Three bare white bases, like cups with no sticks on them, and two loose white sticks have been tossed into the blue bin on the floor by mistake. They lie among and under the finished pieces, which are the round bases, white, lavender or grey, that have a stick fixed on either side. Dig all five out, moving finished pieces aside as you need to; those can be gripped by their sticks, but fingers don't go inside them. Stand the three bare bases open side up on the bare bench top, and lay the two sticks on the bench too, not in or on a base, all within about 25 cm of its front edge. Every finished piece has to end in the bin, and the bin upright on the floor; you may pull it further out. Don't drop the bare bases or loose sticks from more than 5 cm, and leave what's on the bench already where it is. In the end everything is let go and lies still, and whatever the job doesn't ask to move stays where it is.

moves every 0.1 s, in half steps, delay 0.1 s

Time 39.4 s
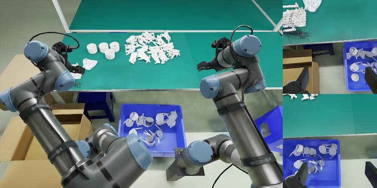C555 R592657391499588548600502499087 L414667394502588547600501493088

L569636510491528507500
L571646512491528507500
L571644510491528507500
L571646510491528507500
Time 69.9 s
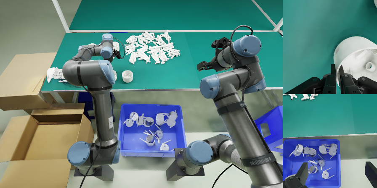C555 R592657391499588548600502499087 L435751475488598486550494413006

L500506500500500500525
L500504500500500500514
hold
hold
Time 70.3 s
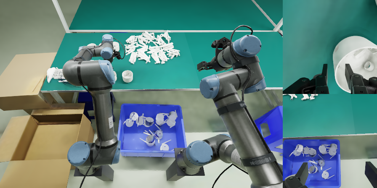C555 R592657391499588548600502499087 L435752475488598486550494413030

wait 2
R492518501498498500500 L502482502
R486538501498496498500 L504464504
R472578504494490498500 L507434509
R461602505494486496500 L511416511
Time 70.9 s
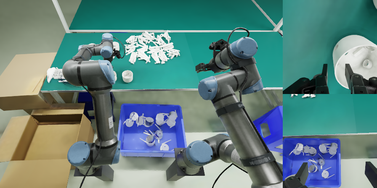C555 R590662392499588547600501501087 L435748475488598486550493413030

R449630506492482495500 L509404511
R445640506490482495500 L507402509
R443648505490482495500 L504412504
R443650505490482495500 L504424502
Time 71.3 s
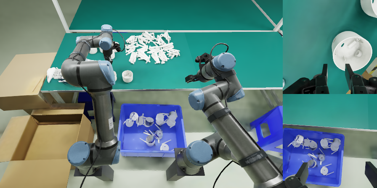C555 R581685393496591542599499511087 L437732477488598486550493413030

R443650505490480495500 L502446500
R443650505488480495500 L502456502
R443650505488480495500 L502476500
R444650503490482495500 L502486500
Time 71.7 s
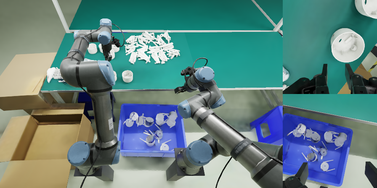C555 R571713394494593536597497524087 L437723477488598486550493413030

R444650503490482495500 L502496500
R443650505490480495500 L502496500
R445652506491480493500 L502496500
R447652506491480493500 L500496500
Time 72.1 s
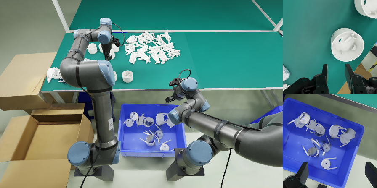C555 R560740395493595529593496535087 L437723477488598486550493413030

R448652504490482495500
R450652504488480495500
R452652504488480495489
R451652506491480493489
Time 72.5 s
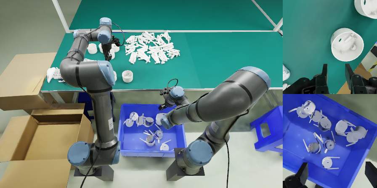C555 R551768396493597522588495547087 L437722477488598486550494413030

R451652506490482495481
R454652504490482495491
R455654506490480495483
R455654506490480495491
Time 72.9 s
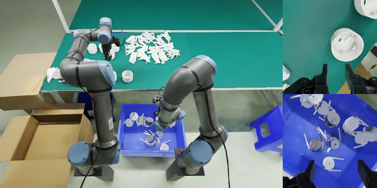C555 R542796397494599515582496557068 L437722477488598486549494413030

R455654506490480495483
R455654506488482495490
R457654507491480493482
R457654507490480495490
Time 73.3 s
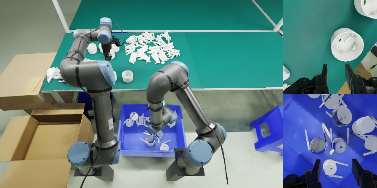C555 R534825399496600508574497567051 L437722477488598486549494413030

R462654503490480495482
R463656505490482495491
R470658502492486495487
R476658502492488495495
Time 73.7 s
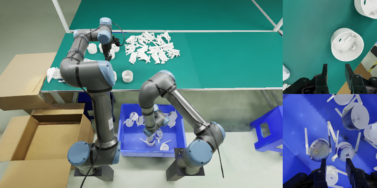C555 R527853400499600502565499576033 L437722477488598486550494413030

R484646499496494498500
R490636501
R496612498
R498594500
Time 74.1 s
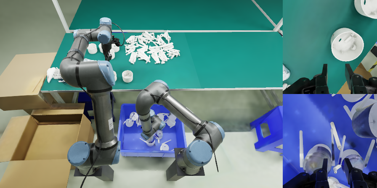C555 R523880400500600500562500578028 L437722477488598486550494413030

R500564498
R500546500
R502522498
R502510498
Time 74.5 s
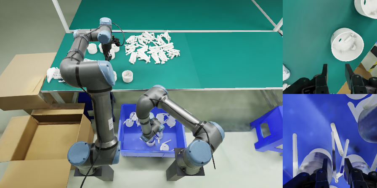C555 R523891400500600500562500578028 L437722477488598486550494413030

hold
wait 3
R496520502
R494540503
R492566505
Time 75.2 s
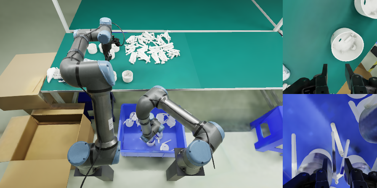C555 R523894400500600500562500578028 L437722477488598486550494413030

R494576503
R496570502
R498556500
R500538500
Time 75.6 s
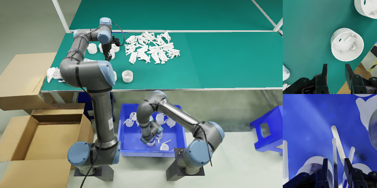C555 R522906401500600500562500578028 L437722477488598486550494413030

R500532500
R500520500500500500472
R500512500500500500472
R500504500500500500473
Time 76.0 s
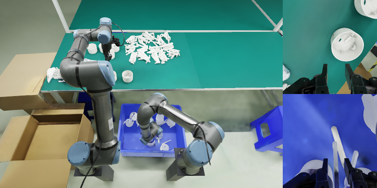C555 R522911401500600500562500578021 L437722477488598486550494413030

R500500500500500500487
R498500500500500500493
R500500500498500500493
R494480500500500500493
R490460501
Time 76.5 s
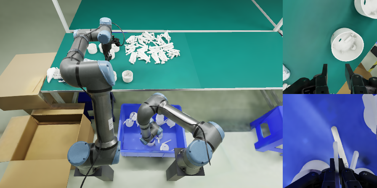C555 R522912401500600500562500578007 L437722477488598486550494413030

R445452508500510500493
R409462513500520500493
R370482513500530500493
R362494515502532500493
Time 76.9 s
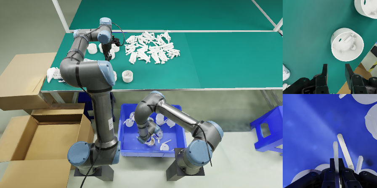C555 R512905402501600499568500573007 L437722477488598486550494413030

R374522516500528502493
R399544512500522502493
R443574505500512500493
R470586500
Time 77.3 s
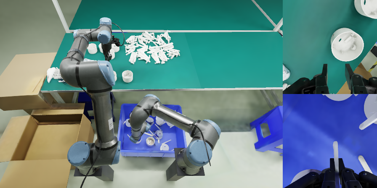C555 R490910404500600500579501561007 L437722477488598486550494413030

R494580500
R498568500
R502548500
R500538500
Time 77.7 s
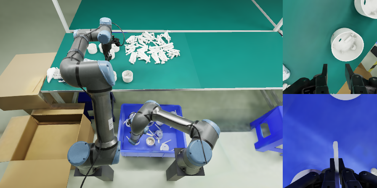C555 R488924404500600500580500560007 L437722477488598486550494413030

R500520500500500500521
R500512500500500500521
R500504500500500500521
R500502500500500500511
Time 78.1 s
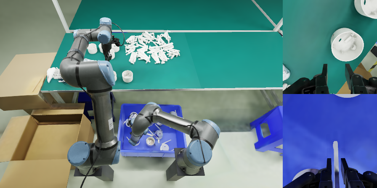C555 R488927404500600500580500560022 L437722477488598486550494413030

hold
hold
R500478500
R500458500
R498414502
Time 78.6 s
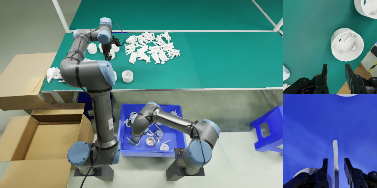C555 R489926404500600500580500560028 L437722477488598486550494413030

R496388504
R515372483498502498500
R535376465496504496500
R572418430493510489500
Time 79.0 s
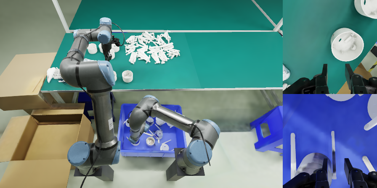C555 R491907402502600499580499559028 L437722477488598486550494413030

R590458411491512487500
R598494404489514485500
R590498411489512485500
R570510431491510489500
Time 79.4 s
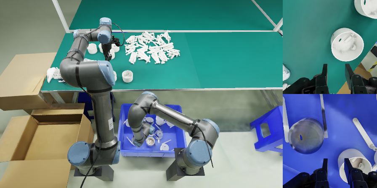C555 R507899386510599492584496553028 L437722477488598486550494413030

R559520441493508491500
R537528465496504496500
R524530478
R506520495
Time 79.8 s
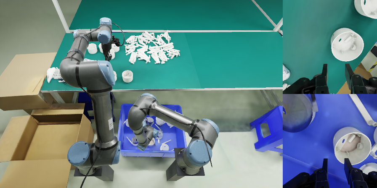C555 R517903376514598488587494550028 L437722477488598486550494413030

R502508498
hold
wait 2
R502520500
R504538500
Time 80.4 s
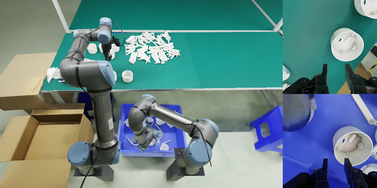C555 R518905376514598488586494550028 L437722477488598486550494413030

R508564499
R510572497
R510568495
R510554495
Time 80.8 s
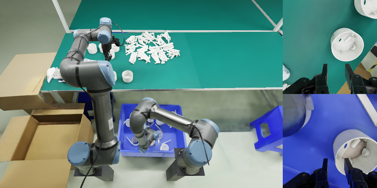C555 R519915376514598488586494550028 L437722477488598486550494413030

R508538495
R506532495
R504520496500500500473
R502512498500500500473
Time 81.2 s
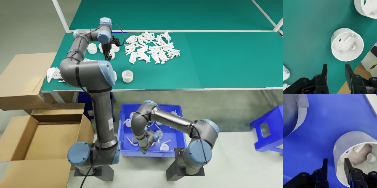C555 R520922375514598488586494550028 L437722477488598486550494413030

R500504500500500500473
R500502500500500500487
R502502500500500500495
R502502500500500500495
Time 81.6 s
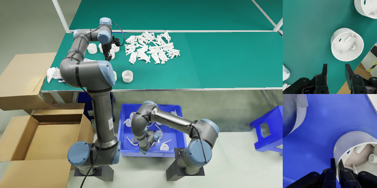C555 R520923375514598488586494550005 L437722477488598486550494413030

R500478500500500500495
R500456498
R500410502
R500382504
R507352511
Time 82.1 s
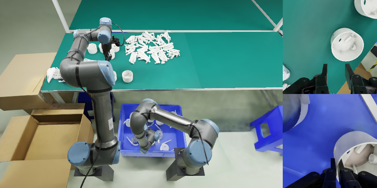C555 R521913374514598488586494550005 L437722477488598486550494413030

R513344513
R522340520
R528342522
R536344525
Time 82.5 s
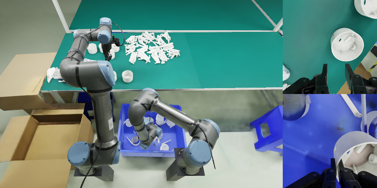C555 R524885377514598488586494550005 L437722477488598486550494413030

R536344525
R538344525
R536344525
R538344525
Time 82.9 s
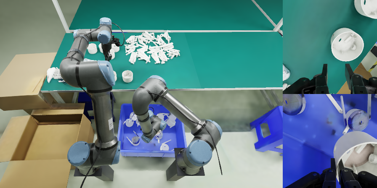C555 R531856381514598488586494550005 L437722477488598486550494413030

R538344525
R538344525
R538344525
R538344525
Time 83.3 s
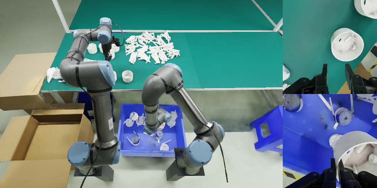C555 R539824386514598488586494550005 L437722477488598486550494413030

R540344525
R538346525
R538344525
R538344525
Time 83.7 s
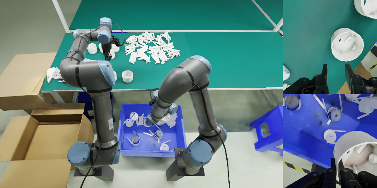C555 R546799390514598488586494550005 L437722477488598486550494413030

R540344523
R540346527
R538344527
R539348541
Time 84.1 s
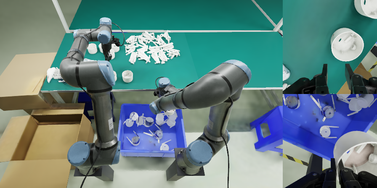C555 R553771394514598488586494550005 L437722477488598486550494413030

R542352554
R543374584
R544390604
R539426632
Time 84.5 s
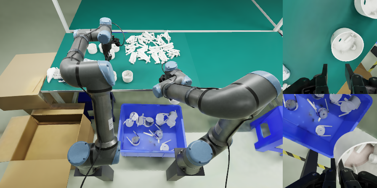C555 R561745406514598488586494550005 L437722477488598486550494413030

R538452644
R533484655
R531496657
R526506649
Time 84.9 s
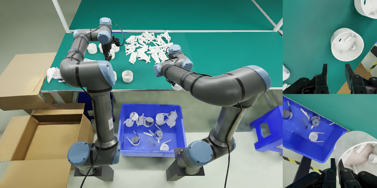C555 R567737432514598488586494550005 L437722477488598486550494413030

R525506636
R519514610
R517520592
R510528553
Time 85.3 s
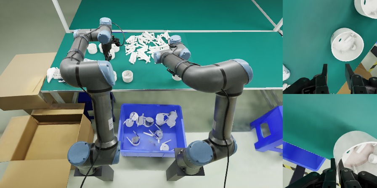C555 R571739456514598488586494550005 L437722477488598486550494413030

R506530531
R501522508
R502510504
hold
